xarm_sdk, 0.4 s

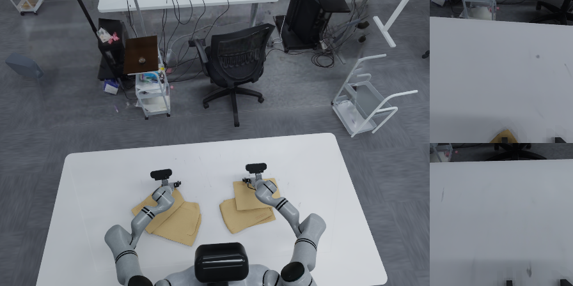R 479 -223 15, 47 2 -88, 2 -100 -1, 64. L 484 212 18, 48 3 -88, 7 -100 0, 64. Camera 53 -4 1254, 47 -3 -88, -8 -100 -1
right.set_servo_cartesian([478.5, -223.4, 15.2, -179.4, -28.1, 1.1])
right.set_gripper_position(850)
left.set_servo_cartesian([484.0, 212.1, 18.4, 180.0, -28.5, 3.9])
left.set_gripper_position(850)

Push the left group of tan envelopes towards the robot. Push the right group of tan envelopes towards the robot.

right.set_servo_cartesian([438.6, -221.4, 14.2, -179.7, -28.0, 3.3])
left.set_servo_cartesian([441.8, 176.7, 14.8, 180.2, -28.1, 1.3])
